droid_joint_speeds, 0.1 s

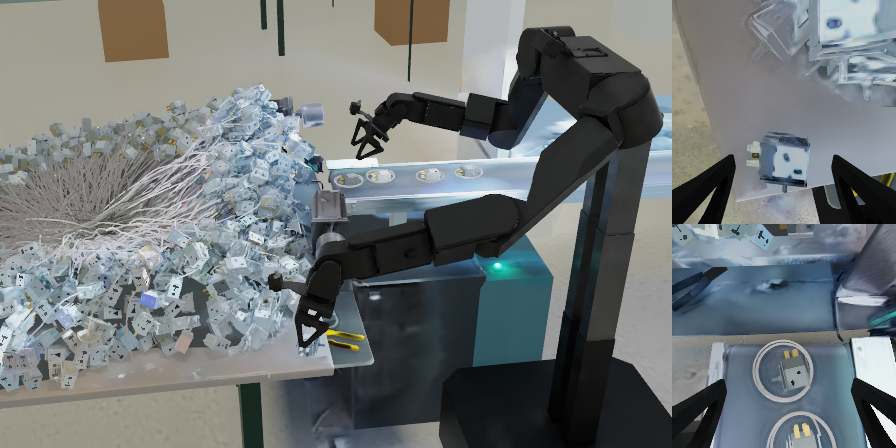R joints 1 38 -21 -87 -39 16 58, 406 -517 71, 66 -3 -75, -4 -100 1, 99. L joints 61 -21 -50 28 47 -11 -61, 660 299 42, 30 -2 -95, -25 -97 -6, 74. Camera 820 1654 1031, -14 -87 -48, -99 16 0

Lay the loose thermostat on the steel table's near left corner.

[0.00, 0.00, 0.00, 0.00, 0.00, 0.00, 0.00, 0.00, -0.15, -0.39, 0.14, 1.15, 0.10, 0.44, -0.61, 0.25]
